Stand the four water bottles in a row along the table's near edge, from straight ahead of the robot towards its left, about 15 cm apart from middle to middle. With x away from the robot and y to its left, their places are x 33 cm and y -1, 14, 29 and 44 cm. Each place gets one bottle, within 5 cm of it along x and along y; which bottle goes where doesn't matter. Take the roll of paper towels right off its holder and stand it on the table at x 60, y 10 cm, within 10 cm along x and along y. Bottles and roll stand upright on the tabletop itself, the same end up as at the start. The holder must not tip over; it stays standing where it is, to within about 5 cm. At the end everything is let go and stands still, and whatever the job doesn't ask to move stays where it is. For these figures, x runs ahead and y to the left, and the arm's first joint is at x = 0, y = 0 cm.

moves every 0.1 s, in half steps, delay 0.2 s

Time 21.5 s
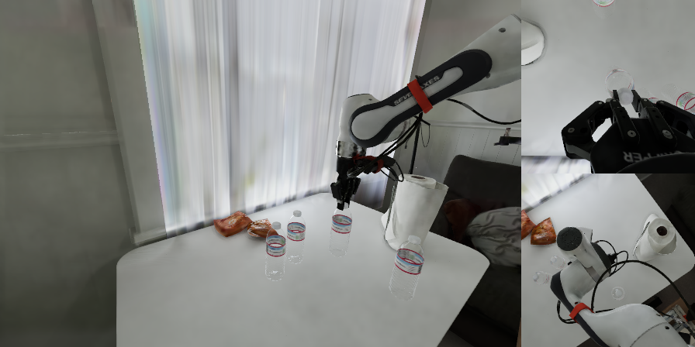C517 R569578409501600498419500441028e640465324

R465494321
R470494321
R474494323504504502490
R475496329504504502490
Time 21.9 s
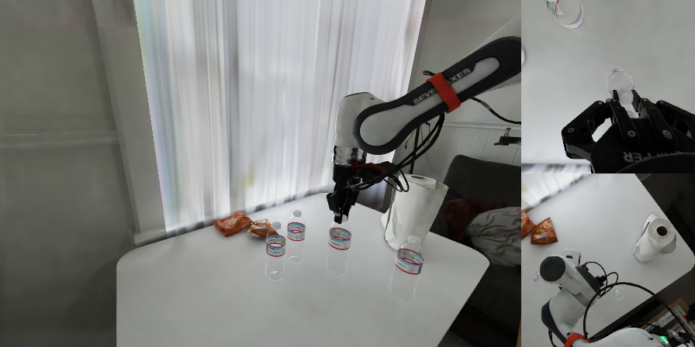C517 R559578387501600498420500440028e642464317

R475498332504504502490
R472500336504504502490
R473500340504504502490
R474500345504504502490
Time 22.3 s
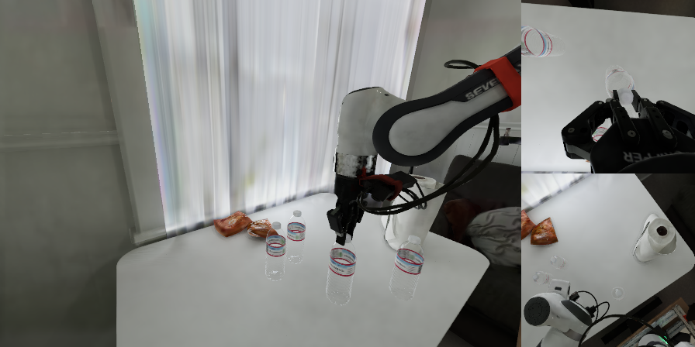C517 R553578364501600497420499440028e647463309

R481502371504504502490
R486502396506506501490
R498520436504506502490
R506538465504506502490
